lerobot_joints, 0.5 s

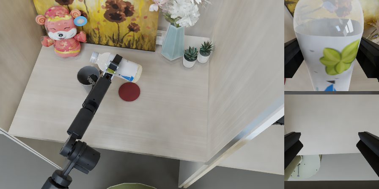R joints -51 59 87 -104 41 139 17, 400 -429 125, 0 0 -100, -4 -100 0, 78. L joints 79 101 116 91 -146 29 -100, 554 124 173, 96 -20 -17, 10 -35 93, 63. Camera 71 -38 933, 44 6 -90, 14 -99 0
{"right_j1.pos": -50.9, "right_j2.pos": 59.0, "right_j3.pos": 87.2, "right_j4.pos": -104.3, "right_j5.pos": 41.0, "right_j6.pos": 139.0, "right_j7.pos": 17.1, "right_grip.pos": 100, "left_j1.pos": 78.8, "left_j2.pos": 100.7, "left_j3.pos": 115.8, "left_j4.pos": 91.1, "left_j5.pos": -146.1, "left_j6.pos": 29.4, "left_j7.pos": -99.7, "left_grip.pos": 81}

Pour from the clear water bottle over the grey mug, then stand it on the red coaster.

{"right_j1.pos": -51.1, "right_j2.pos": 59.2, "right_j3.pos": 87.1, "right_j4.pos": -104.6, "right_j5.pos": 41.0, "right_j6.pos": 139.0, "right_j7.pos": 17.4, "right_grip.pos": 100, "left_j1.pos": 79.5, "left_j2.pos": 100.1, "left_j3.pos": 114.9, "left_j4.pos": 92.8, "left_j5.pos": -147.6, "left_j6.pos": 29.9, "left_j7.pos": -100.0, "left_grip.pos": 73}
